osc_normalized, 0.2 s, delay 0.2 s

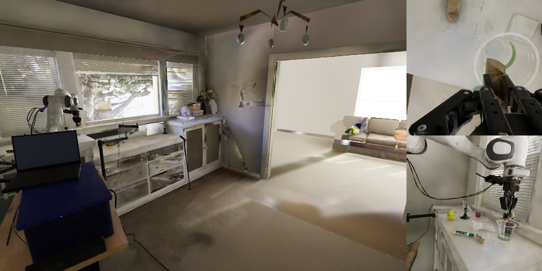R 600 -195 154, 0 0 -100, 88 47 0, 18. Camera -2048 -81 601, 79 -56 -25, -58 -82 0

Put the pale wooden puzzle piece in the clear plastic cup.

[0.038, 0.002, -0.003, -0.060, -0.031, 0.007, 1.00]
